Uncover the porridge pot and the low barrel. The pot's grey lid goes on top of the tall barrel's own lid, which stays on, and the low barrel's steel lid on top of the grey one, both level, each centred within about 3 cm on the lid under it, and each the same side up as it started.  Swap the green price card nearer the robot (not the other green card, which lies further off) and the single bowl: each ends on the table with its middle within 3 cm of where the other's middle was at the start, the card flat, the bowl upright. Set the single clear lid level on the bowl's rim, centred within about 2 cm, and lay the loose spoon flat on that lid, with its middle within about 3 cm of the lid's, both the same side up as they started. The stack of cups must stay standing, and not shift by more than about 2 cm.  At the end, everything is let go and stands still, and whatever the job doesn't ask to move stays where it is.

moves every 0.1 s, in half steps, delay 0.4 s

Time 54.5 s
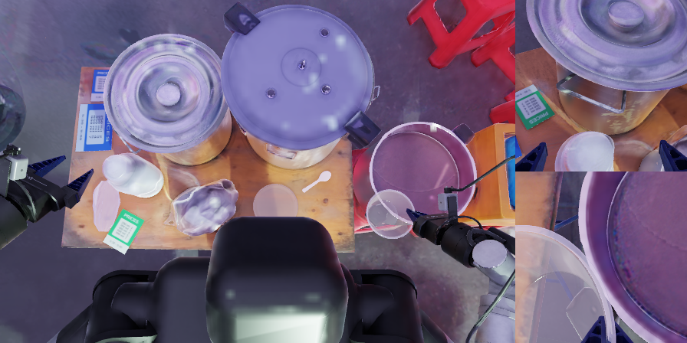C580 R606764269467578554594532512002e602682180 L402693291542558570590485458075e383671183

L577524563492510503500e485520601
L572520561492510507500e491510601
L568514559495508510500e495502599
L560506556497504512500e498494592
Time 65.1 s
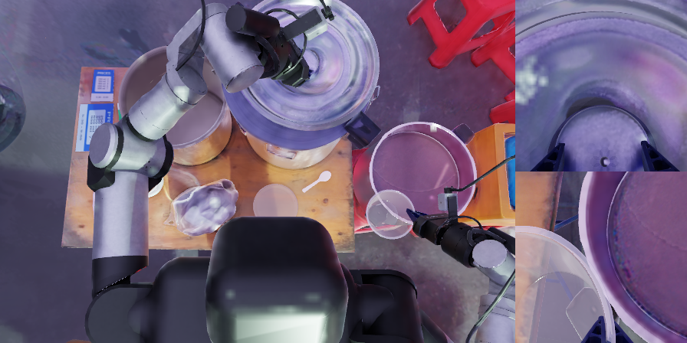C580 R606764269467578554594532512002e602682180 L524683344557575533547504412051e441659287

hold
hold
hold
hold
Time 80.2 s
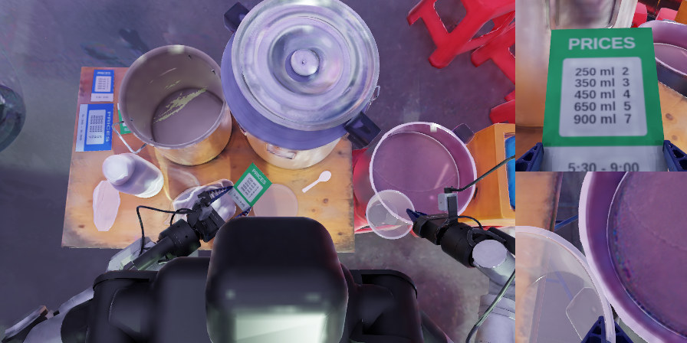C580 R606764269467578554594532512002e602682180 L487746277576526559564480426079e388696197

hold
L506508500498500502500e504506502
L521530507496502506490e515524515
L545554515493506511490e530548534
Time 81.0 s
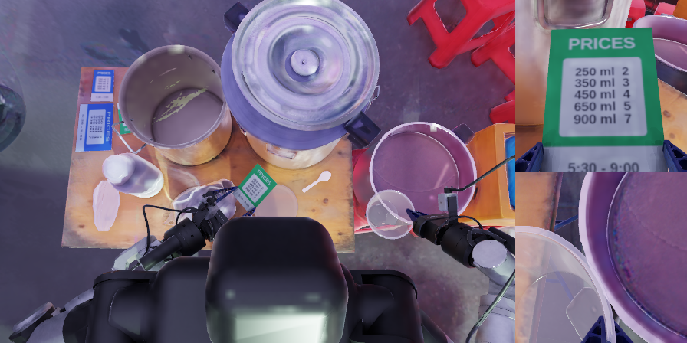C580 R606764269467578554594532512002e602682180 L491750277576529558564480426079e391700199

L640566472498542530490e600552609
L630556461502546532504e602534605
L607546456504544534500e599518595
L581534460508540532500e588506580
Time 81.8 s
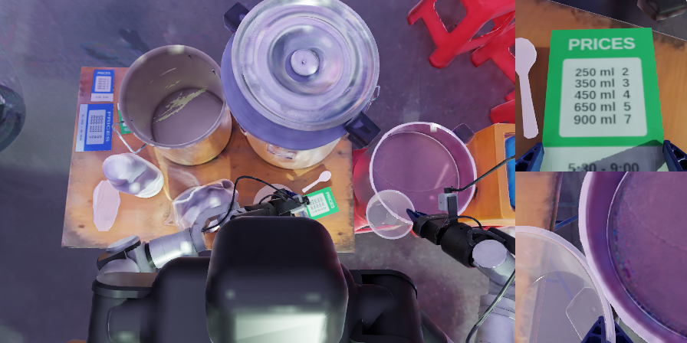C580 R606764269467578554594532512002e602682180 L537778270576563519529494405079e423721233

hold
hold
hold
L500516502e504502496
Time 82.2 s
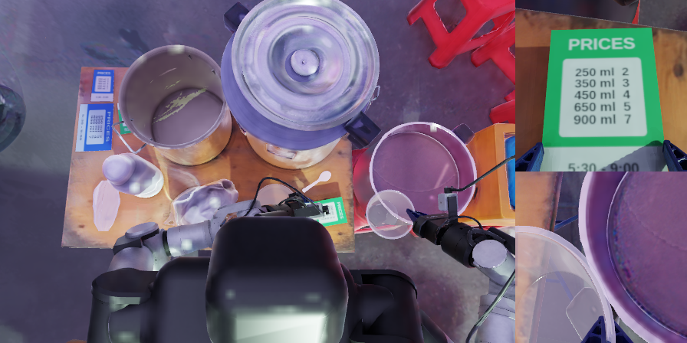C580 R606764269467578554594532512002e602682180 L543780266571569513518500402079e432721241

L502544500e508502495
L500552498e508502497
L498534496e504500498
L500508498
L504498498
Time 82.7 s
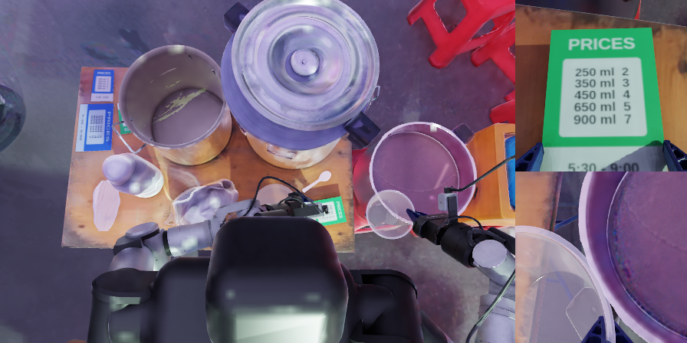C580 R606764269467578554594532512002e602682180 L543783267571569513518500402079e432721240

hold
hold
hold
L502498498500500500514
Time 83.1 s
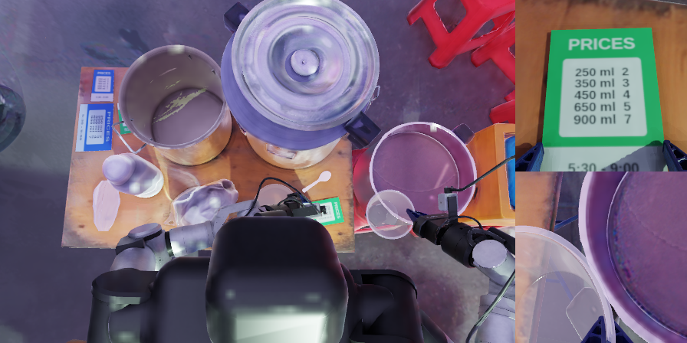C580 R606764269467578554594532512002e602682180 L542788267570570513518500402079e433721240

L500500498500500500514
L500500498500500500509
hold
hold
hold
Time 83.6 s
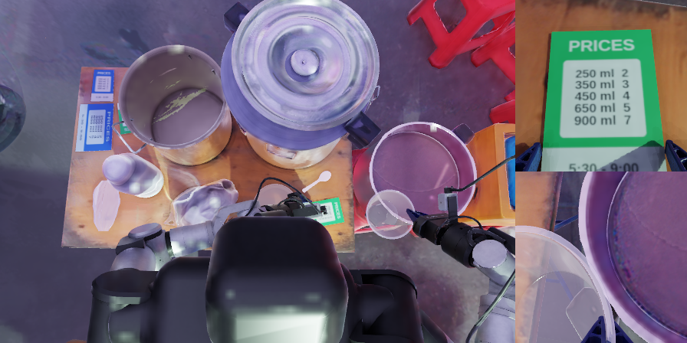C580 R606764269467578554594532512002e602682180 L543788267571570513518500402087e433721240

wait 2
L500476500
L500450500
L502434504
L502434506
L500460506
L500486504
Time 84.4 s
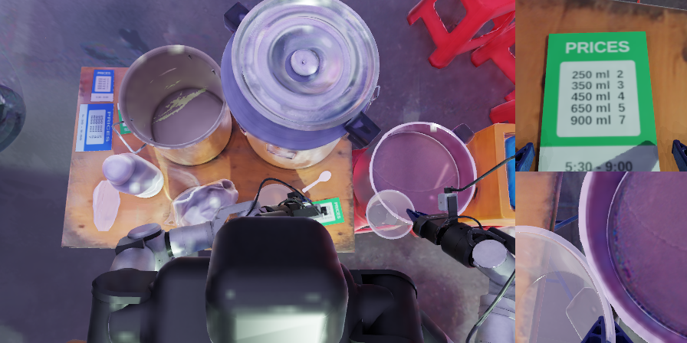C580 R606764269467578554594532512002e602682180 L542785266570570512518499402092e433721240

L498500504
L498500502
hold
L496502506500496500500e500500498
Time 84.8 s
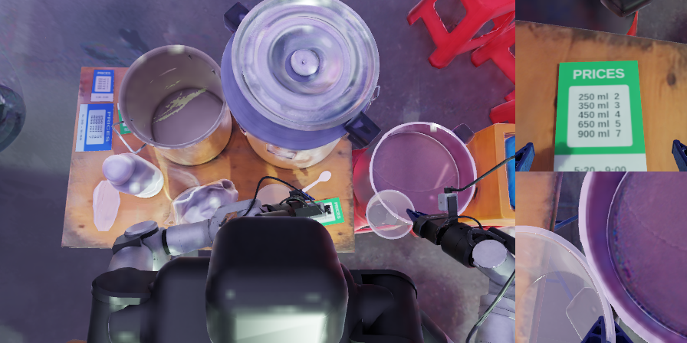C580 R606764269467578554594532512002e602682180 L543775266571570513518500402092e431721241

L487506515496486506500e502502496
L472512526495476512500e506502494
L463510539493466515500e508504493
L453508545491456515500e507504491
L447504552493450513500e509504491
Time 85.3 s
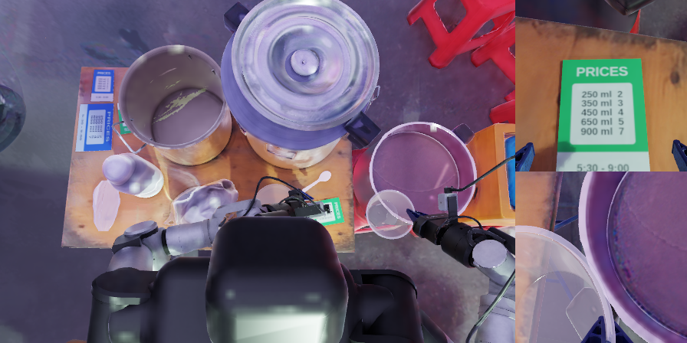C580 R606764269467578554594532512002e602682180 L541776268568571515523499403092e431721241

L445500550495450510500e507504491
L447496546497454510500e508504493
L458494535498462506500e508502495
L475494522500476502500e504502496
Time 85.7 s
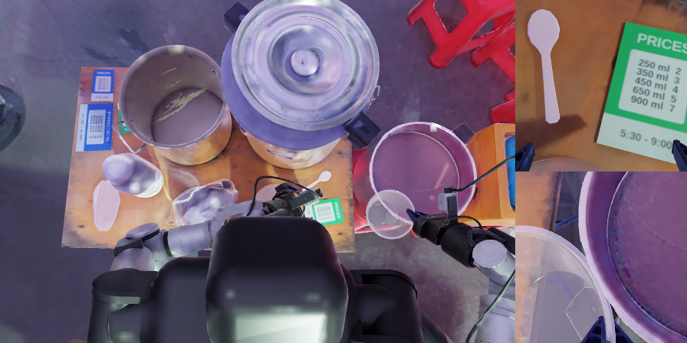C580 R606764269467578554594532512002e602682180 L533778276556578528547498412092e433721240

L490498507500490502500e502500498
hold
hold
hold
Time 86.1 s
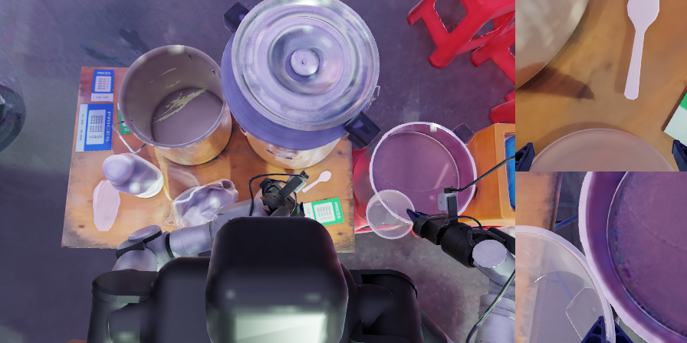C580 R606764269467578554594532512002e602682180 L523778285540582541571500430092e434722239

hold
L506512504504502498500e496500498
L513540511507506491500e488500495
L511564511509512489500e481500491
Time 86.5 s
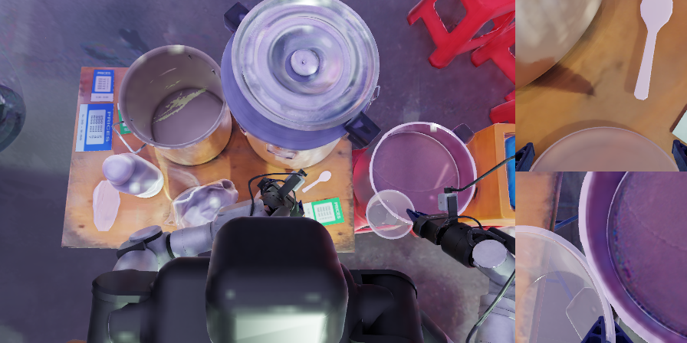C580 R606764269467578554594532512002e602682180 L522778285539582542574500432092e434722239

L500560504508510493500e485500491
L496530498e494500496
L498508498
hold
hold
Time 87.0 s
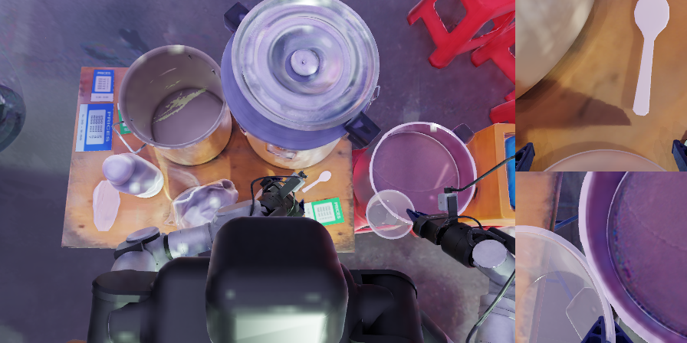C580 R606764269467578554594532512002e602682180 L525785287546577544570499428092e432722238

hold
L491502491494500506500
L485502481487500513500
L485498479487500515500
L487494481487500515500
L485496479485500515500e512490531
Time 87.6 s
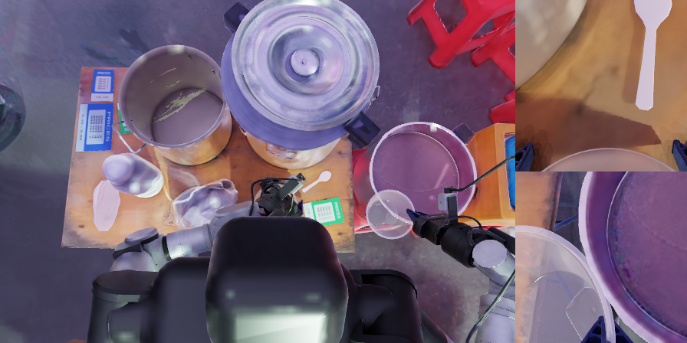C580 R606764269467578554594532512002e602682180 L524788287546577544569500428092e432722238

L487496483485500515500e512488535
L485498483491502511500
L487498481494500506500
L482500477
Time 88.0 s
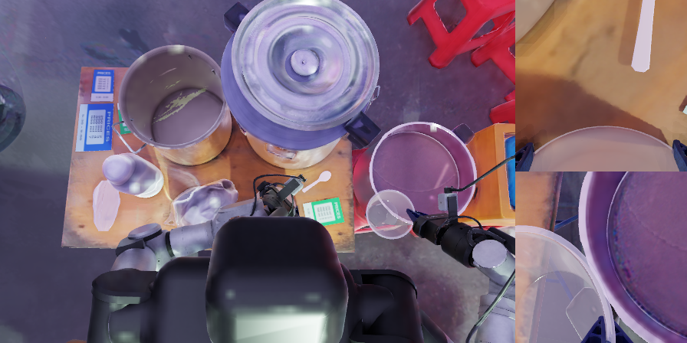C580 R606764269467578554594532512002e602682180 L520788282537586535569500428092e434721240

L484500473
L482502475e476496504
L482500475e476494506
L483498479
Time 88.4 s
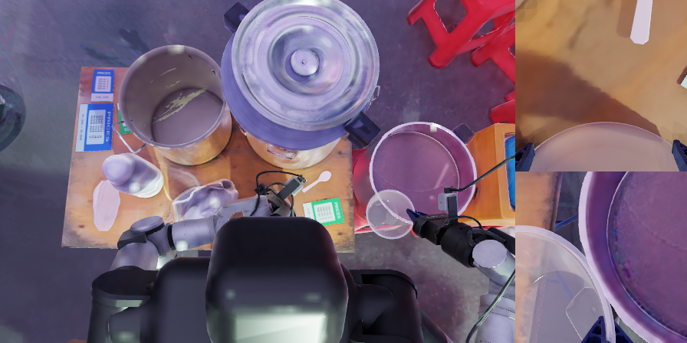C580 R606764269467578554594532512002e602682180 L517788278531590530569500428092e434720244

L484498477
L482502475498500502500
L482502475494500504500
L482500475494500506500
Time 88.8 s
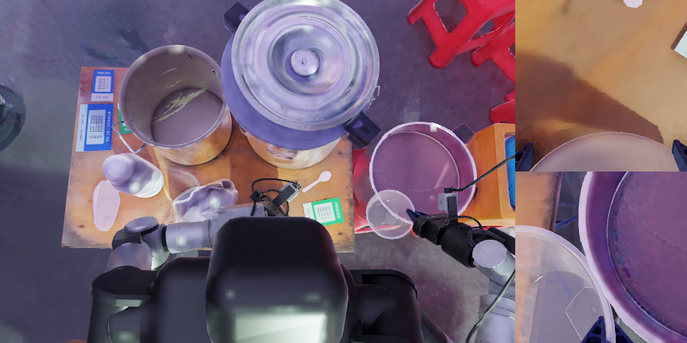C580 R606764269467578554594532512002e602682180 L514788274531591529569500428092e430720244

L482500477494500506500
L484500475494502506500
L484500477494500504500
L491500485
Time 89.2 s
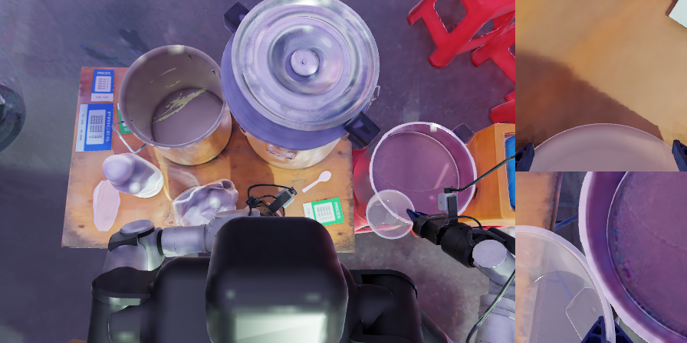C580 R606764269467578554594532512002e602682180 L510788269529592527569500428092e428720242

L489500487496500504500e497496508
L487500483494500506500e499496512
L489500487496502504500
L489500487496500504500
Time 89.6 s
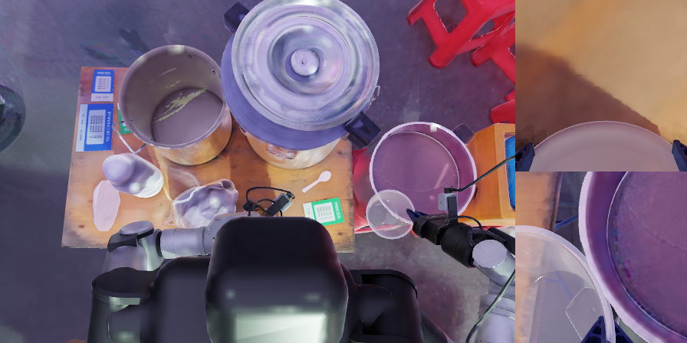C580 R606764269467578554594532512002e602682180 L507788265525594524569500428092e427720241

L489500487494500506500
L493500486494500506500
L495498492496500504500
L493498492496500504500
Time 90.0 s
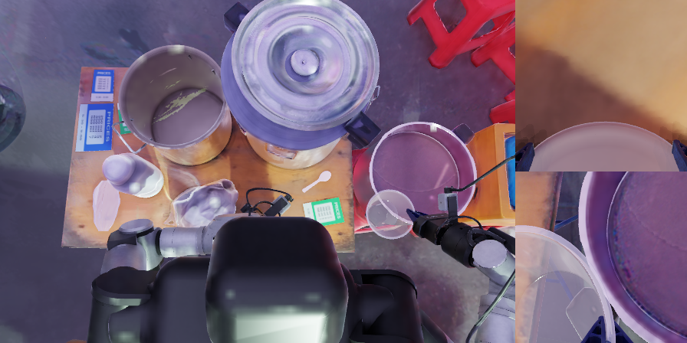C580 R606764269467578554594532512002e602682180 L505788262522595521569500428092e427720243

L493498492496500502500
L498498494496500502500e501494516
L496498494496500502500e501492518
L494500496498502504500
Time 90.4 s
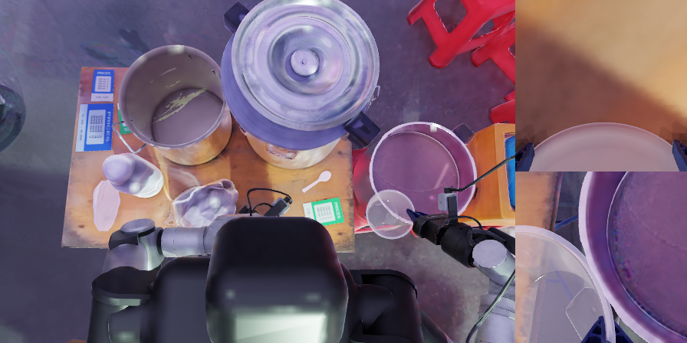C580 R606764269467578554594532512002e602682180 L503788259518597518569501428092e428720243

L492502495
L498500496498500502500
L498500494
L498500494496500502500
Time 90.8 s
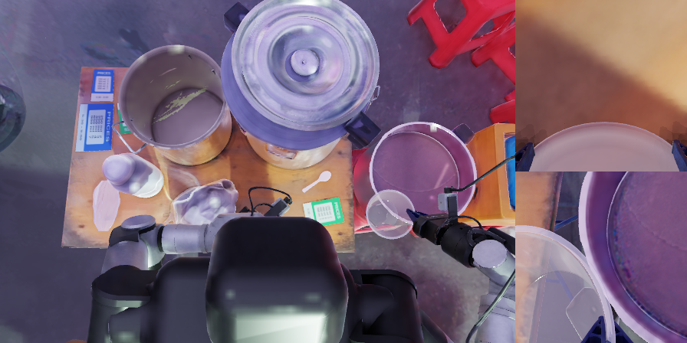C580 R606764269467578554594532512002e602682180 L502788258516597515569500428092e428719245

L496500494e501492518
L496498496498500502500e501490520
L494500496498502504500
L496500494
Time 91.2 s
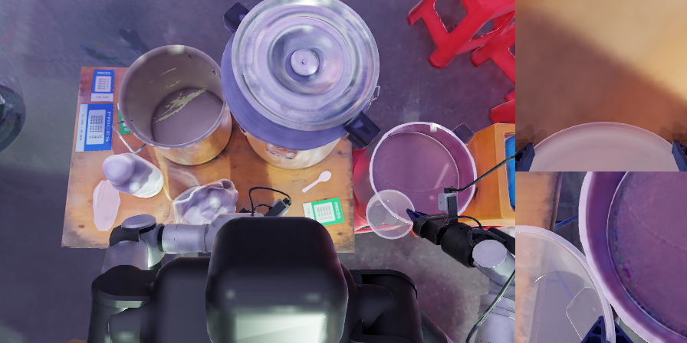C580 R606764269467578554594532512002e602682180 L501788257515598514569500428092e429719245

L498500494498500502500
L495500492
L500498494e503494514
Le503494514
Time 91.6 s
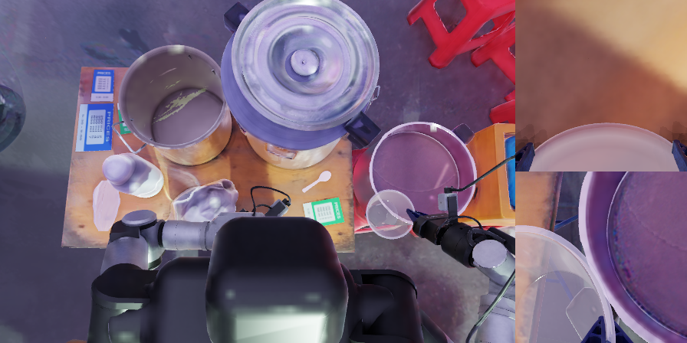C580 R606764269467578554594532512002e602682180 L500788256513598512569500428092e429718248

hold
hold
hold
L504496502496498496500e494500498
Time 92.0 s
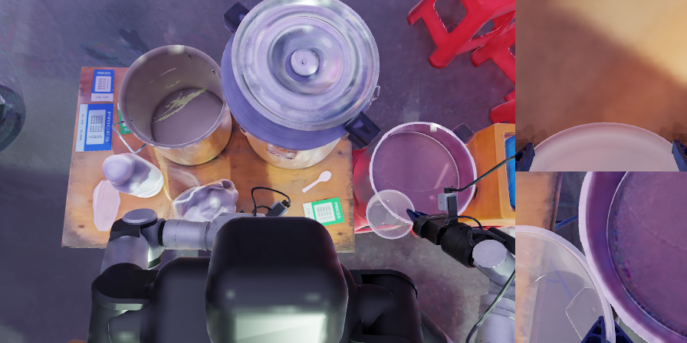C580 R606764269467578554594532512002e602682180 L499788255512599511569500428092e429717249

L513482507493494482500e471500490
L522458523492490466500e442498476
L521432541495488454500e423492463
L514408563504484448500e413486454
L499394576515486451500e410478452
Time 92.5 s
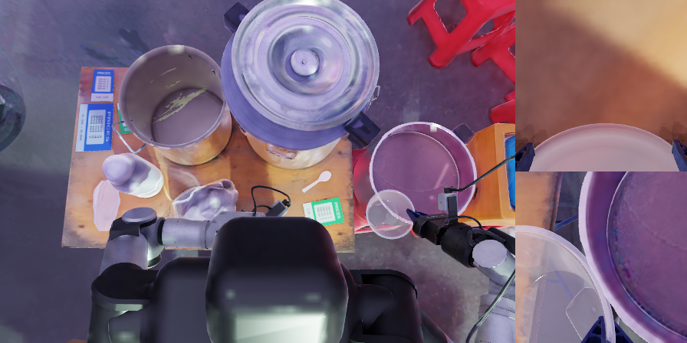C580 R606764269467578554594532512002e602682180 L500787255515598510569497428092e427717248

L487392573519490459500e423474453
L482406561520492469500e439476462
L485438537515496481500e462482475
L493472515506498494500e485492491
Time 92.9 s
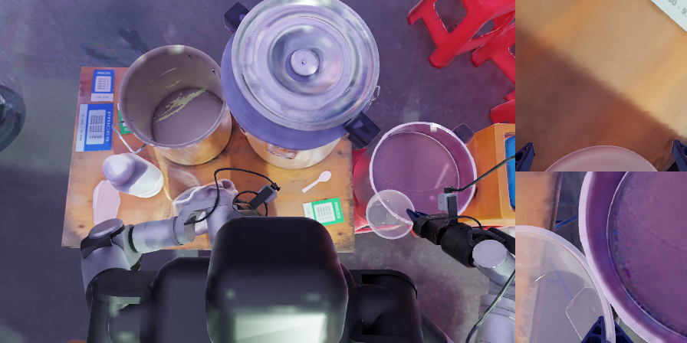C580 R606764269467578554594532512002e602682180 L504773265544589512570474433092e412715241

L500492504
hold
hold
hold
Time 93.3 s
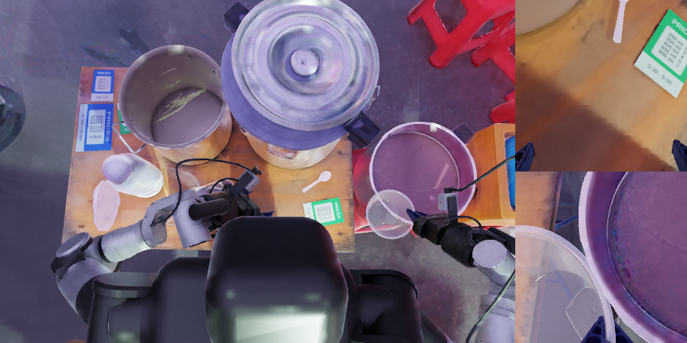C580 R606764269467578554594532512002e602682180 L501757275559577523567469433092e401711235

hold
R484506499498498502498e496506498
R442522498496494506498e486524499
R386536502495488510498e472546500
R342538511495482512498e462562505
R321526522499478512498e455570513
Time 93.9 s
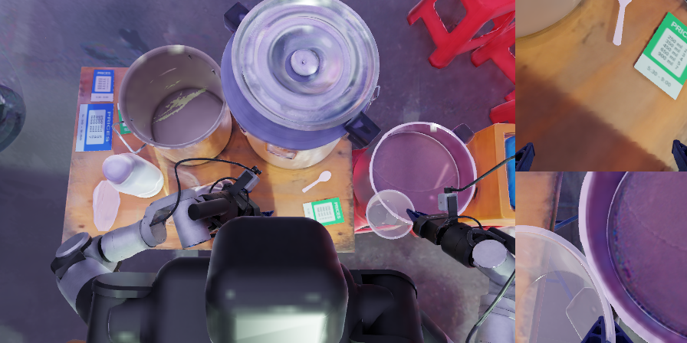C580 R606764269467578553594532512002e601683180 L501756275559577524567469433092e401711235

R320508531503478510498e451570517
R338492535505480508498e451564521
R372482535509484507498e459550521
R420482526506492506498e475530514
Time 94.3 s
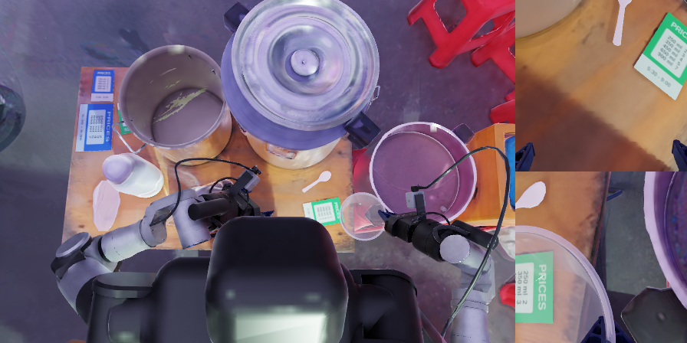C580 R583771269458578547591538518002e596692180 L501756275559577524567469433092e401711235

R467492510e490512505
R490496505
hold
hold
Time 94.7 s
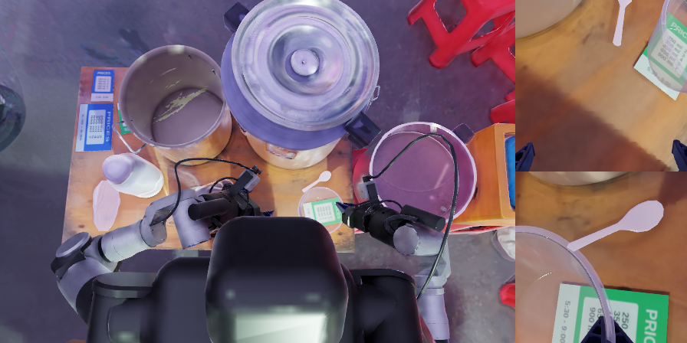C580 R555770275449575543586541530002e587703184 L501756275559577524567469433092e401711235

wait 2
R490502499500498498498e498502500
R470510496499494492498e498504504
R442514496501490486498e498506506
R422508499507488485498e497508508
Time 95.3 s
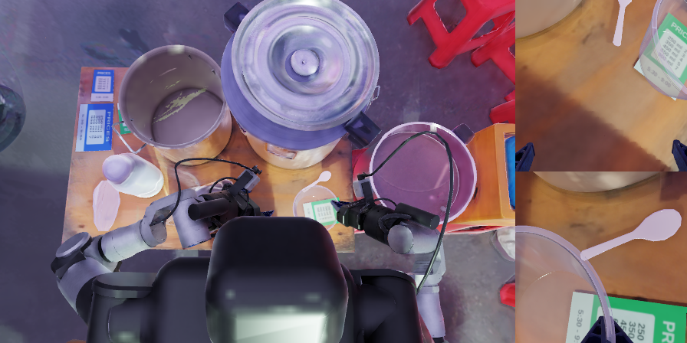C580 R552770276449574543586542531002e586704184 L501756275559577524567469433092e401711235

R416496502511488489498e497508508
R426488501509490491498e499506508
R448486502508492495498e501504508
R476490502504496500498e502500502
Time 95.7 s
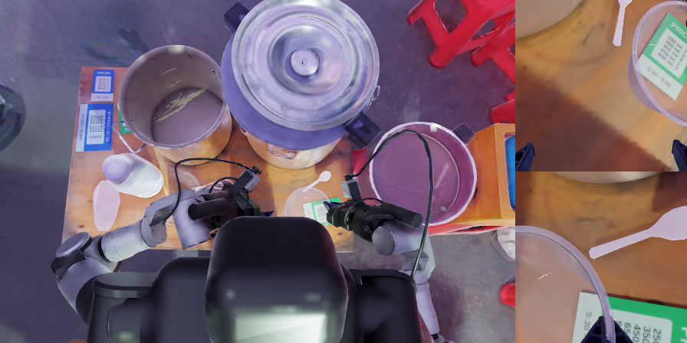C580 R545772276453578542587535534002e586705185 L501756275559577524567469433092e401711235

hold
hold
hold
hold
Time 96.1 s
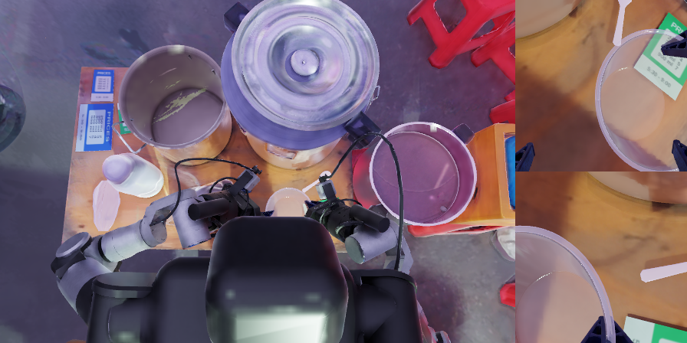C580 R533771276455578544587528540002e585706187 L501756275559577524567469433092e401711235

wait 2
L513520507e510508499
L542560521500498498500e540526503
L564592524e563536506
L553584512498502502500e557528506
L524544502e528512504
L504512500
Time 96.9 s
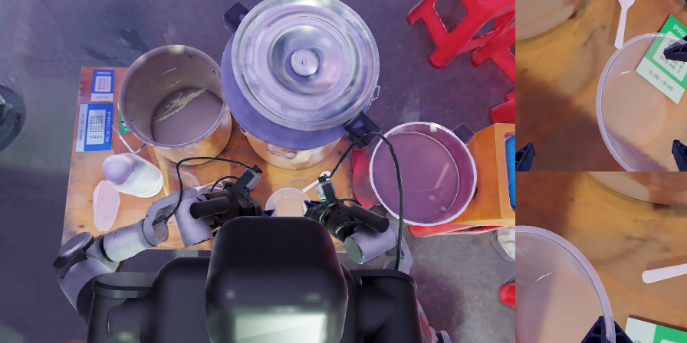C580 R533771276455578544587528541002e585706187 L503759277560576524568468434092e403712235

hold
hold
hold
L500500498500502500460
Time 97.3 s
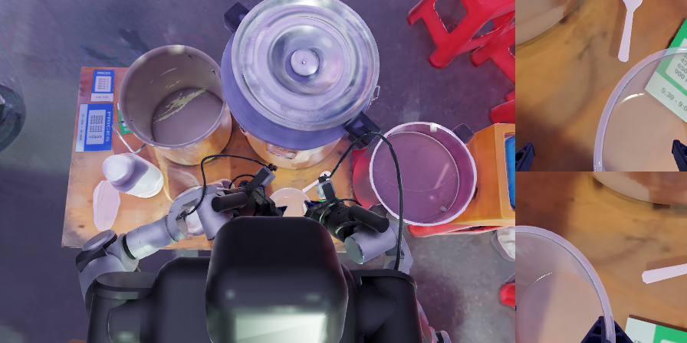C580 R533771276455578544587528541002e585706187 L511771279560577524568468434092e412717236

L500500500500502500460
L500500500500500500460
L500502500500500500460
L500502498500500500460
L500502498500500500469
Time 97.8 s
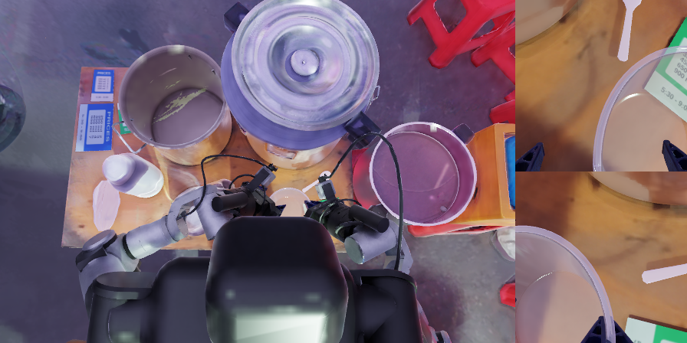C580 R533771276455578544587528541002e585706187 L512771279560577523567468433059e412717236

L500500500500500500486
hold
hold
hold
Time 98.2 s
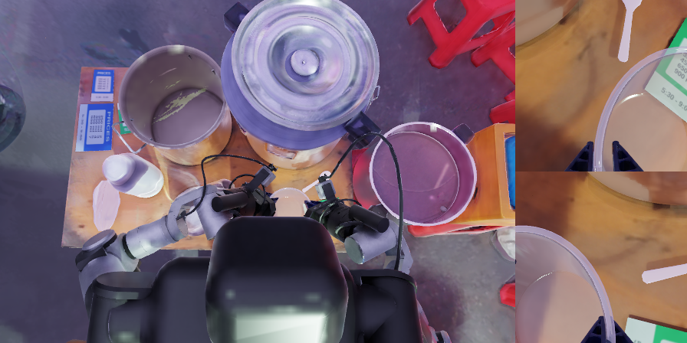C580 R533771276455578544587528541002e585706187 L511771279560577524567468433010e412716236

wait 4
R500502500500500500530
R500502500500500500530
R500500498500500500522
R500502498500500500505
hold
hold
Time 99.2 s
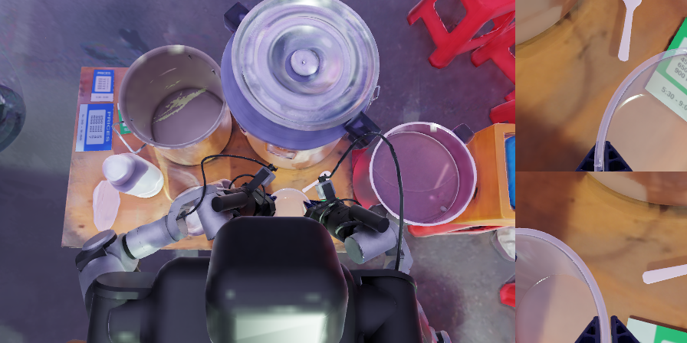C580 R533770276454577544587528541017e585706187 L511771279560577523567468433003e412717236

hold
hold
hold
R506476494
